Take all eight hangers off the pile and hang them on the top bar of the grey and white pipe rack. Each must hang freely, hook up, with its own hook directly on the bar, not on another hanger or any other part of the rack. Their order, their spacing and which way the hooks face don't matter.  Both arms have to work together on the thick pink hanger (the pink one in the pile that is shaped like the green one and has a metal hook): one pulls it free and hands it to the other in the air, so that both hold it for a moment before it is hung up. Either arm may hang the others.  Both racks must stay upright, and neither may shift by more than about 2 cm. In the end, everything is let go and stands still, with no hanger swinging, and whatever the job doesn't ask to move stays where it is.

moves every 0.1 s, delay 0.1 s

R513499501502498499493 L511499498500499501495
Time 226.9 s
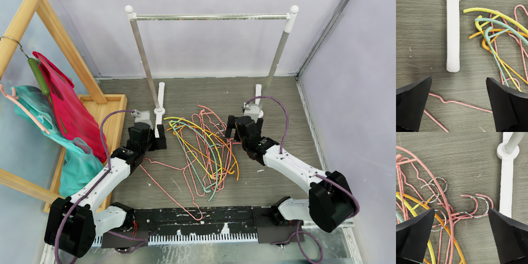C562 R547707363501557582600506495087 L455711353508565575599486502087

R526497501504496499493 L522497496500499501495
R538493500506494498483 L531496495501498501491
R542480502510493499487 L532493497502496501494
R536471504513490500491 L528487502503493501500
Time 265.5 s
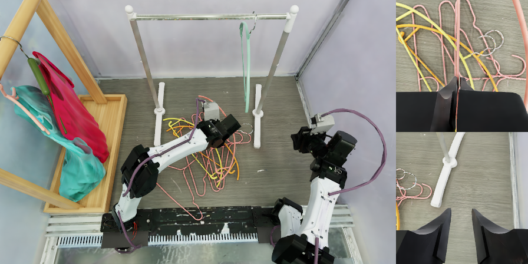C562 R597684346488543590599501513034 L512708358488572569598500518004

L500503499
L499503500
R490495508500499506500 L506500502500501493497
R481491516500498512500 L512497504501502485497
R475485519500497520500 L519493506501503478497
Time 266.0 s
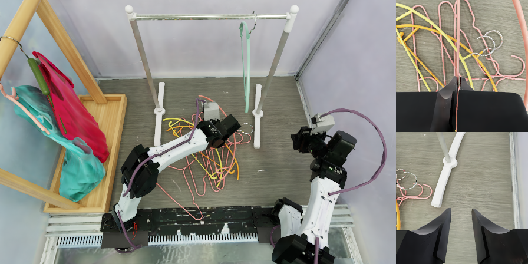C562 R596685346487543589599504513034 L513708358489571569598498518004

R474475521502497523500 L524484506501504472497
R477468518504497526500 L530470510503505466497
R475464515506496527500 L534463511504505464497
R475465512506494529500 L537463511504506463497
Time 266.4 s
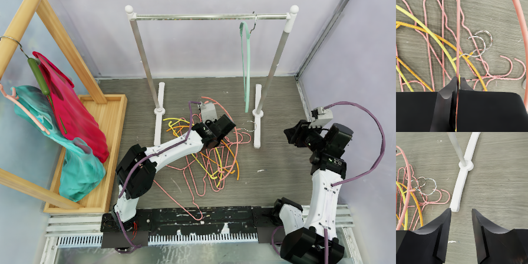C562 R590683351476542587596525513034 L516710360502572570597481517004

R475466509505494529500 L538465511503506464497
R477465508505493530500 L538466510503507464497
R478463506505493529500 L538464509503507464497
R480463505506493529500 L539460509504507463497
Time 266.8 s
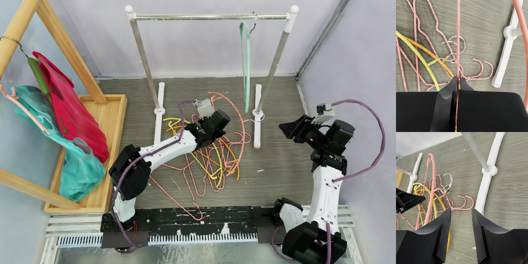C562 R584678353463533587584551517034 L524707364522567571588456514004

R481464503505493529500 L539455509505507462497
R482467501505493530500 L539452510505508462497
R483473499503493530500 L538450510505508462497
R483478498501493531500 L538450510506508462497
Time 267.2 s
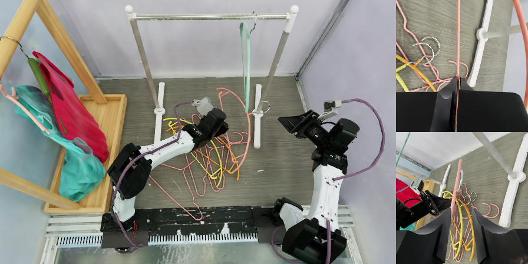C562 R578669354451516586564573523034 L533701368542554573571430511004

R484476498501493530500 L538453509506508463497
R485474497502493530500 L538459508505509464497
R486473496503493529500 L538464508504509465497
R487473496503493529500 L536468509504509466497
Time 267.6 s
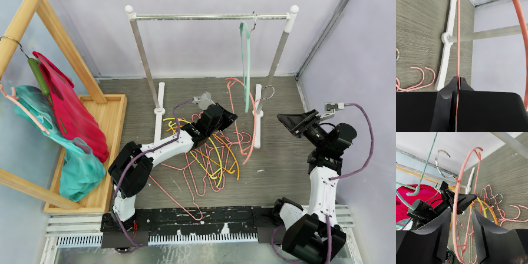C562 R575664354445502584539589524034 L542692373557535574547412506004

R487472495503494528500 L534467508504509467497
R489476496503495521500 L527466505505508473497
R488475494504495521500 L526458505506508472497
R489475495504495523500 L526451506508508471497
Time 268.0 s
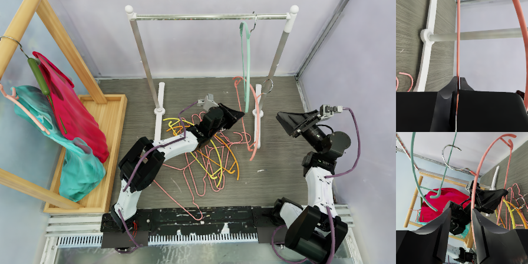C562 R572660353442490581518595525034 L548693376563525573530405507004

R492482496503497518500 L525449506508508472497
R496486499502499513500 L521455503508508477497
R500488499503501507500 L516460500507508481497
R501492501502502504500 L514462498507507483497
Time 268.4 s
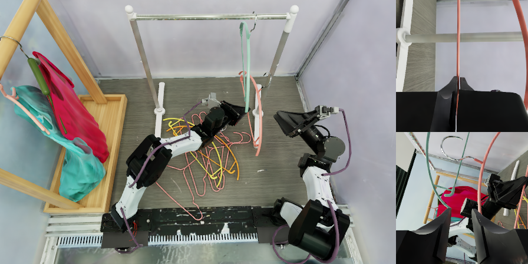C562 R570656351440480578503596526034 L554688379567512573512401504004

R501496502501503503500 L514463498507507484497
R502498503500503503500 L512467498507507486497
R502499503500503502500 L511471496507507489497
R501500502 L509473494506507491497
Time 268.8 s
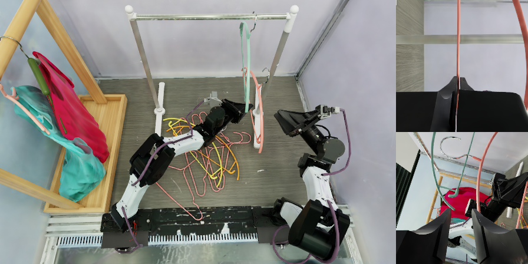C562 R570654351441478578501596527034 L556685380568504573503400503004

L507474493506507493497
L507475493506507493497
L507475493506507494497
L507476493506507494497
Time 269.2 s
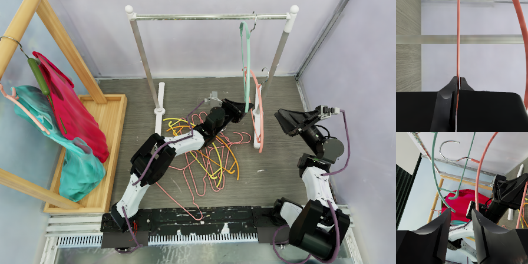C562 R570654352443477579500596527034 L556684380568502573501400502004

L506479494505506495497
L504486495504504497497
L501495497502502499497
hold
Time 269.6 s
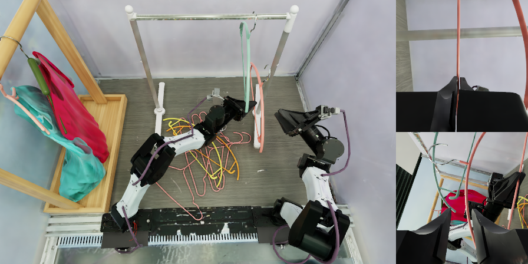C562 R570654352443477579500596528034 L558678379572495569495400497004

L499503500
L499503501
L499504501
L499504501
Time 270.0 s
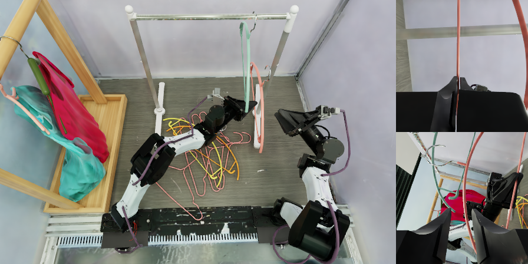C562 R570654352443478579500596528034 L558677379573494569495400497004

L499503501
L499503501
L499504501
L499503501
L499503501
R492499507 L499503501
R484499514500500501500 L499503501
R486499514 L499503501
R490496518501504501500 L499503500
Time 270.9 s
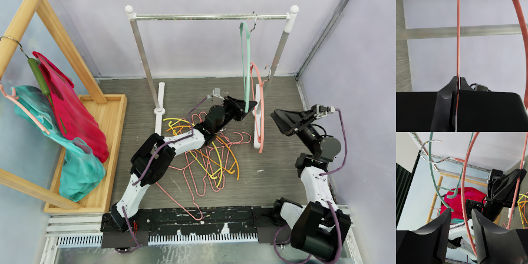C562 R566655352440478577499596527034 L558677379573494569495400497004

R496495521501506501500 L499503500
R496494521501506501500 L500503500
R495491520501505501500 L499503500
R498487518502505500500 L499503500
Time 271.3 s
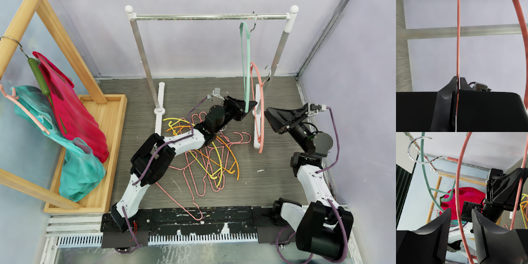C562 R561657356441479578498597525034 L558678379573494569495400497004

R498486516503504500500 L499503500
R500487513503504500500 L500502500
R500488513503504500500
R499488512503503500500
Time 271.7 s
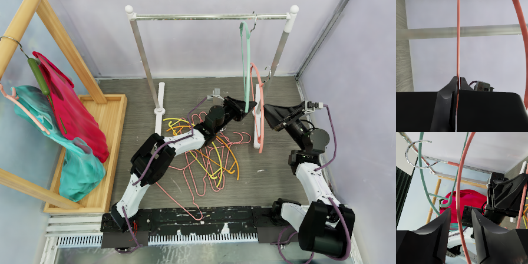C562 R559656358442479579499597524034 L558678379572495569496400497004

R498487513503503500500
R497486513503502500500
R499487511503503500500
R501487509503503500500
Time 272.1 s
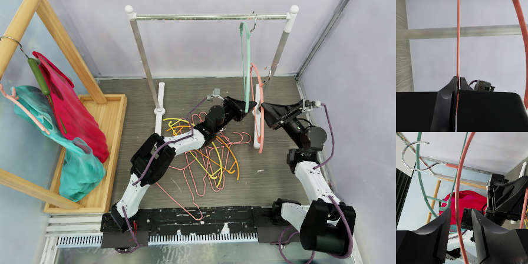C562 R557656360442480579499597524034 L558678379572495569496400497004

R503488507503503500500
R504487506504502500500
R503487506504502500500
R503487505504501500500
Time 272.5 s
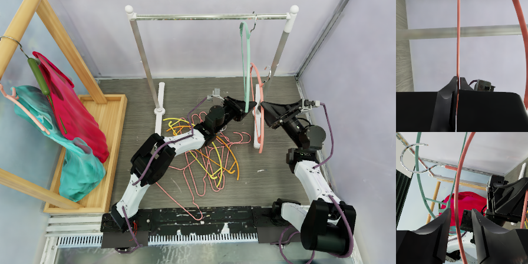C562 R557656361443480580499597524034 L558678379572495569496400497004

R503488505504501500500
R502491502503501499500
R501494501
R501496499
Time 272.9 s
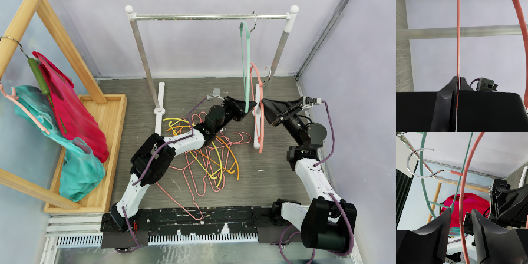C562 R558654362444478580499597526034 L558678379572495569496400497004

R500498499
hold
hold
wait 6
R500499499500500500466
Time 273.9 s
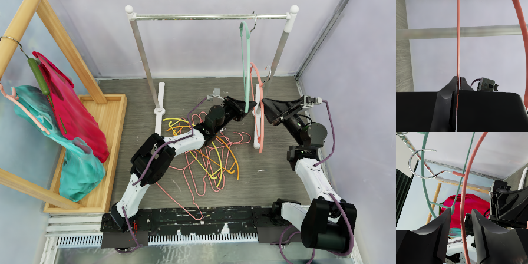C562 R558653362444478580500596527034 L558678379572495569496400497004

R500500499500500500466
R500500500500500501479
R500500500500499501494
R500500500500499501494
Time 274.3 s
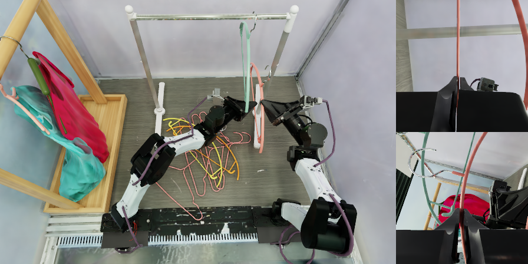C562 R558653362444478580500596527007 L558678379572495569495400497004

R500500500500499501494
hold
hold
hold
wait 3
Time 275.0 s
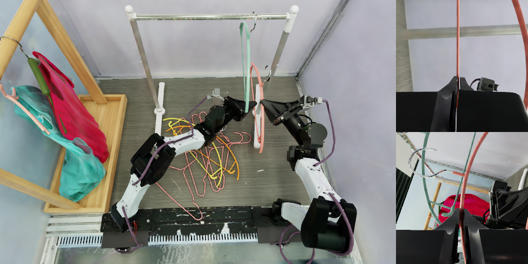C562 R558653362444477580500596528007 L558678379572495569495400497004

hold
hold
L500501500500501500529
L500501500500501500529
L500501500500500500525
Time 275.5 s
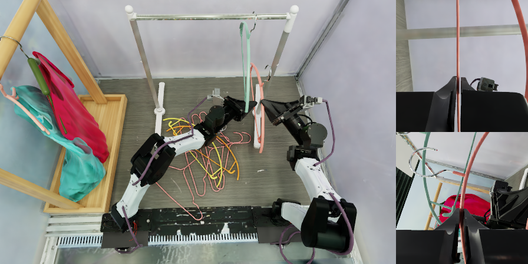C562 R558653362444477580499596527007 L558678379572495569496400497018

R500503500
R500503501
R500503501
R500503501
R500503501 L491500497
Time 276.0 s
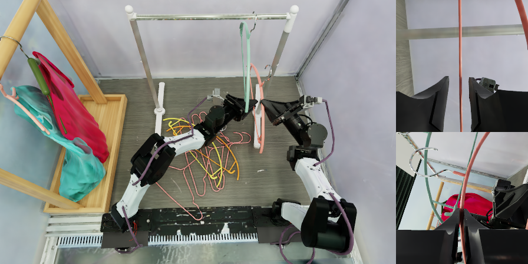C562 R557652362444476579498596527007 L558678379572495569496400497031

R501503501 L483501494
R500503501 L475501491
R501503501 L470492488
R501509508 L469489487501499504500
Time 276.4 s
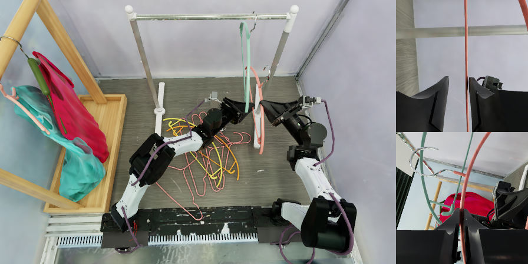C562 R557654362443479579499597525007 L555683377572498569498400499032

R502519517 L472491485501497510500
R502504520 L481490484501497514500
R503486519500501500494 L487491484501497516500
R501460512 L490498487500496518500
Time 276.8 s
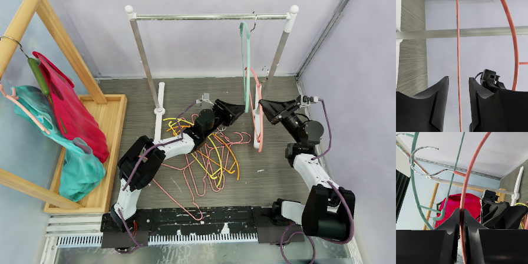C562 R558659366443480580499597524007 L547682375570505571507400500032

R500455509504500499494 L493506489499497515500
R499456504 L495512487498497516500
R499461501 L495511486498496516500
R499457501497500501494 L493508486498496517500
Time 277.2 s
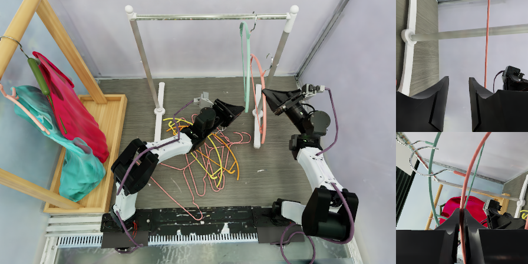C562 R558646369443477579501596529007 L544685373566516573522402502032

R499462499 L493500487499496513500
R499461498 L492498488500496514500
R499462498497500501494 L491498488500495516500
R499462499496500501494 L491498488500495516500
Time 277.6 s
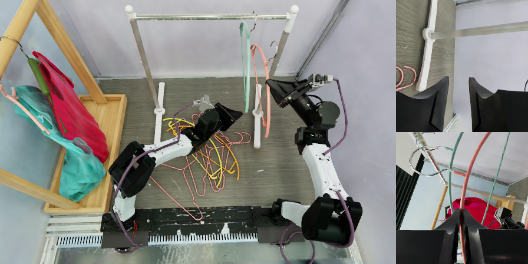C562 R558634369443477579501596529007 L543690371560528575536407506032

R499458497 L491497486500494519500
R499459497497500501494 L488498486501493522500
R499463497497499501494 L486501485500492525500
R499466497497499501494 L483506484500491527500
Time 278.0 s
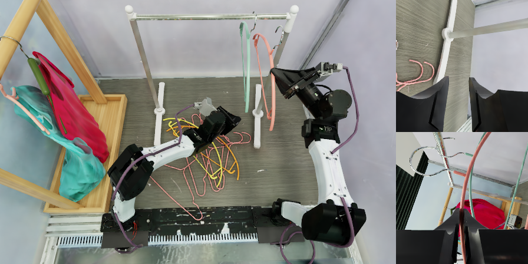C562 R558621369443476579502595530007 L541694367550541576553416510032

R500472499496499501494 L480510484499491528500
R500477501495499501494 L477513484499490530500
R500488503494499501494 L476518484499490531500
R500498504494499502494 L475523484498490532500
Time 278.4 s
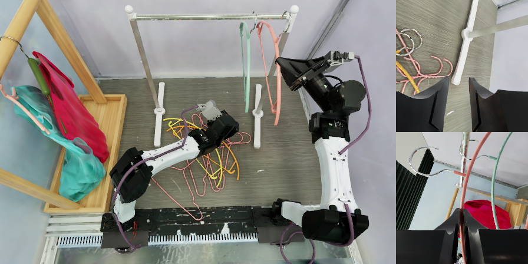C562 R558609367443475578502595532007 L538696362534552578571431515032

R500505505494499502494 L475532483497490533495
R500505505495499501494 L473539482496490535495
R500504504496499501494 L470540481497489535500
R500503504497499501494 L470535481497489534500
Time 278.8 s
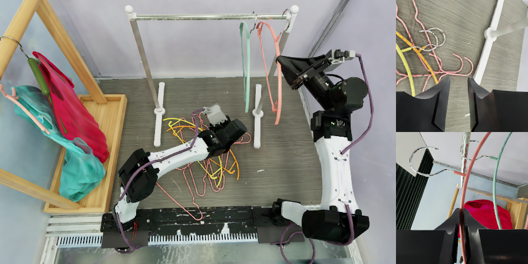C562 R558609367443477579501596529007 L534703358514561578586453521028

R500501503 L474524486499491525500
R499498501 L475519488500491522500
R499496499 L475516489500491520500
R499496498 L478514491501491519500
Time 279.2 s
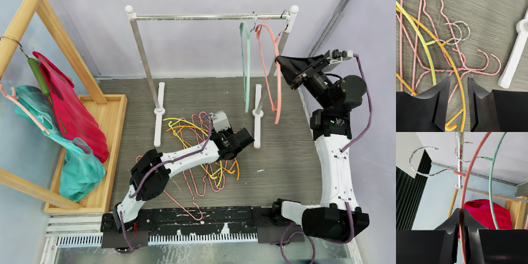C562 R558611368443479579501596526007 L530711354496565576593475527028

R500498498 L483512491501493516500
L482511490501494515500
L483508492502494513500
L485505493502495512500
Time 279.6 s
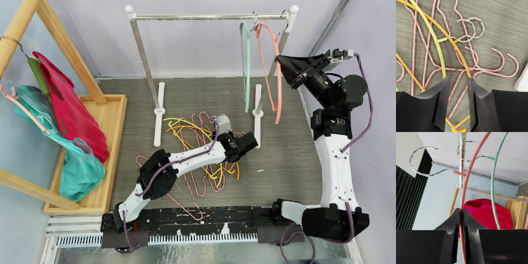C562 R558610368442479579501596526007 L527715352485566574594487531028

L486506493503495512500
L486507493502495512500
L487506493503495511500
L488503494503496509500
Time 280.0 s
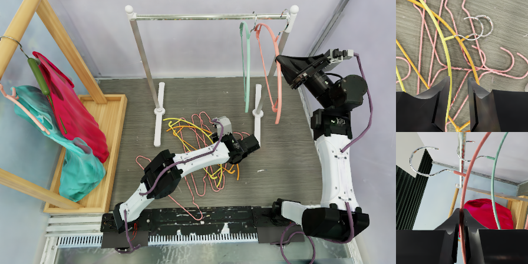C562 R558610368442479579500597526007 L526717350478565573594494533028

L489500496503497508500
L491498497503498506500
L493497498504498505500
L493498498504498505500
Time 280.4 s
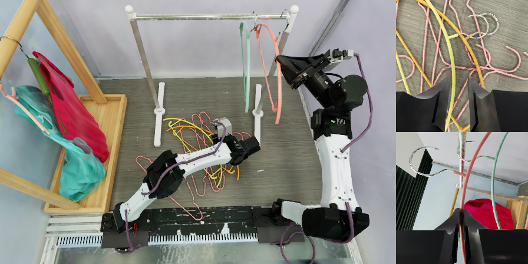C562 R558610368442479579500597526007 L525718350476565572594498534028

L493498498504498505500
L494499498503498504500
L496499499502499503500
L497499500
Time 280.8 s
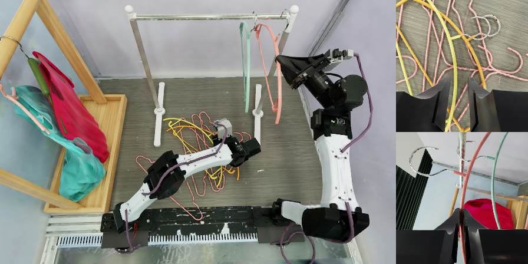C562 R558610368442479579500596526007 L524718349473562574594499535028

L499499501
hold
hold
hold
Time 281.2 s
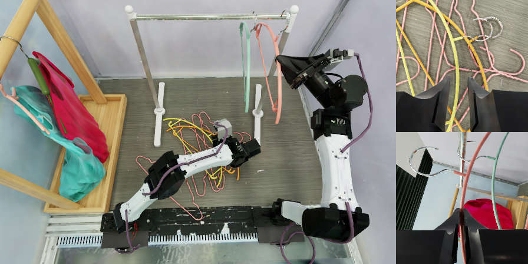C562 R558610368442478579500596527007 L523717349472561574593500536028

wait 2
R499499507 L500511499
R499498514 L499521498
R500496521 L497528498
R501494528 L496532497
R500491529 L499529498
R499489527 L501526499
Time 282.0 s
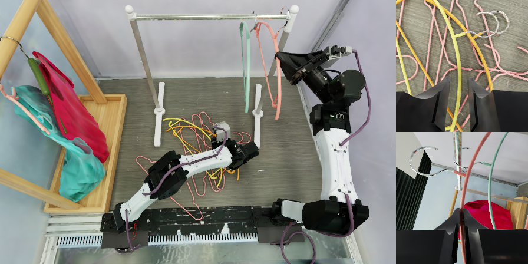C562 R558610373442480579500597525007 L522723349471561574593501536028

R498493523 L501520500
R499497521 L500514499
R499505518 L499510499
R500508516503502500494 L498508498
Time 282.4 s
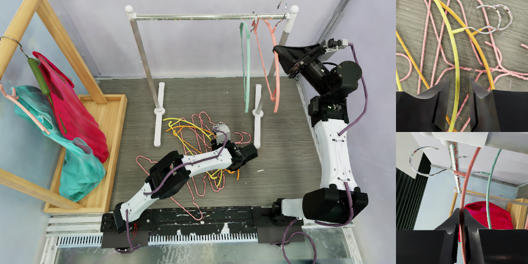C562 R558611379441480578500597524007 L523726349472561574593500536028

R500510515503502499494 L497508498
R500515516503502499494 L497508498
R501520518502502498494 L497507498
R501523520502502497494 L499504499
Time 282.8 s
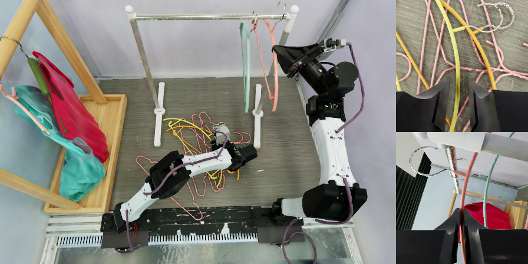C562 R558612380441478578500596528007 L522728349471561574593501536028

R501518517501502498494 L500502499
R501516515501502497494
R501515512502501498494
R501516512502501497494
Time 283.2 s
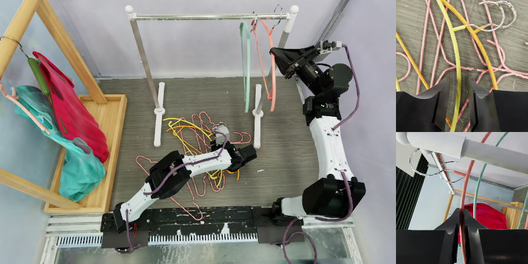C562 R558616383441478578502596529007 L522729349471561574593500536028

R501515512
R501516511
R501515509
R501517508500501498494
